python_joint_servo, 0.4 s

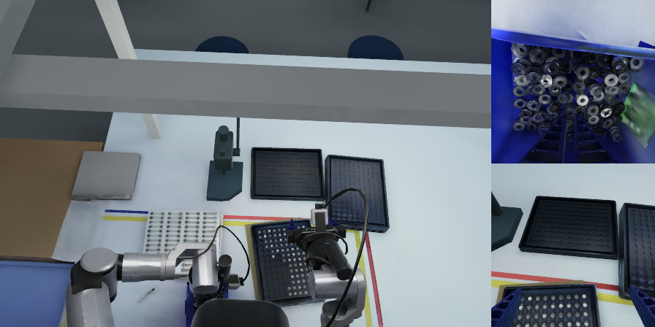R joints -12 -7 -6 -137 -13 87 -92, 443 -220 225, 80 11 -59, 14 -99 0, 103. L joints -62 39 -78 -106 69 83 82, 216 97 34, -20 3 -98, -95 -27 18, 10. Camera 80 -24 1280, 46 0 -89, 4 -100 2
right.servo_j([-0.202, -0.130, -0.104, -2.394, -0.230, 1.521, -1.600])
right.gripper.move(0.103)
left.servo_j([-1.082, 0.685, -1.354, -1.856, 1.199, 1.457, 1.436])
left.gripper.move(0.010)

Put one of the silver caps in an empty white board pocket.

left.servo_j([-1.113, 0.712, -1.322, -1.921, 1.244, 1.500, 1.404])
left.gripper.move(0.000)
